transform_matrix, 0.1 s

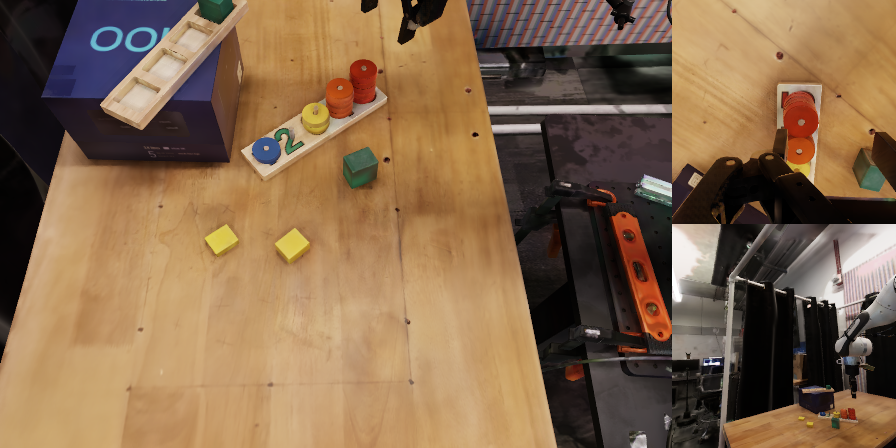R 512 -154 141, 2 2 -100, -70 72 0, 59. Camera 530 328 552, 4 -45 -89, -100 -9 0
matrix: -0.718 -0.696 0.022 0.512 -0.696 0.718 0.020 -0.154 -0.029 -0.001 -1.000 0.141; gripper: 0.059

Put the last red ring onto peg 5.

matrix: -0.717 -0.697 0.001 0.485 -0.697 0.717 -0.001 -0.154 0.000 -0.001 -1.000 0.145; gripper: 0.060
